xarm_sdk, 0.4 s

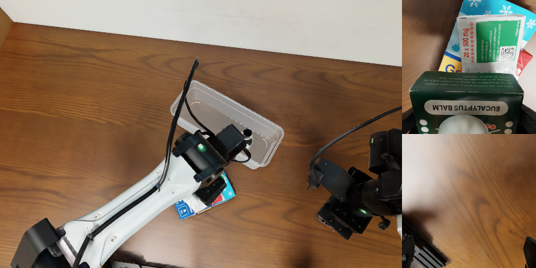R 235 -271 202, -1 0 -100, 82 -58 -1, 83. L 252 31 127, -1 2 -100, -60 -80 -1, 61. Camera 156 13 777, 33 4 -94, 13 -99 1
right.set_servo_cartesian([235.4, -271.1, 201.6, -179.6, 0.2, 54.8])
right.set_gripper_position(790)
left.set_servo_cartesian([251.7, 30.5, 127.0, -179.6, 1.2, -36.9])
left.set_gripper_position(586)

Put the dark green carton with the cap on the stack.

right.set_servo_cartesian([235.5, -271.1, 201.6, -179.7, 0.2, 54.9])
right.set_gripper_position(777)
left.set_servo_cartesian([248.1, 24.3, 116.1, -179.7, 1.1, -35.4])
left.set_gripper_position(527)
